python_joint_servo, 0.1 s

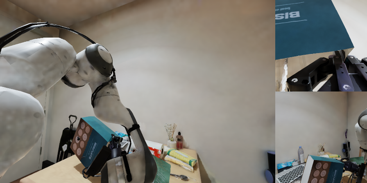R joints 18 47 -31 -144 140 46 -51, 521 74 238, 67 62 40, 1 -55 83, 7. Camera -32 -297 450, 92 38 8, 38 -93 3
arm.servo_j([0.320, 0.825, -0.542, -2.518, 2.435, 0.795, -0.891])
arm.gripper.move(0.007)

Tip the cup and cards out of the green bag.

arm.servo_j([0.283, 0.885, -0.504, -2.472, 2.439, 0.746, -0.872])
arm.gripper.move(0.000)
